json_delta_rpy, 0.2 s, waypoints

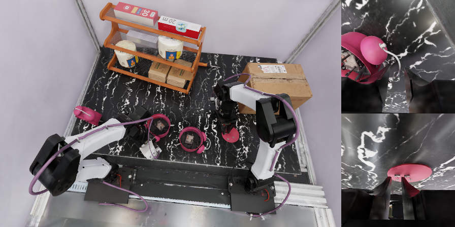R 251 -210 23, -20 -8 -98, 35 -94 1, 16. L 176 176 38, 0 -33 -94, -71 67 -24, 29. Camera -114 46 882, 45 2 -89, 7 -100 1

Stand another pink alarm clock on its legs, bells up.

{"right": {"position": {"x": 0.5, "y": 0.5, "z": 0.3}, "rotation": {"roll": 0.1, "pitch": -0.1, "yaw": 0.3}}, "left": {"position": {"x": -3.2, "y": 0.9, "z": -10.2}, "rotation": {"roll": 0.5, "pitch": 0.2, "yaw": 0.6}}}
